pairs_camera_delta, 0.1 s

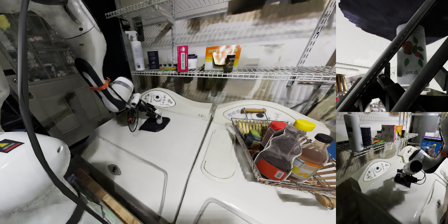R -61 17 723, 80 43 42, -18 -49 85, 64. Camera 441, -6 -86 -51

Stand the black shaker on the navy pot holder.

position x=+0 y=+0 z=+0 grip=+4
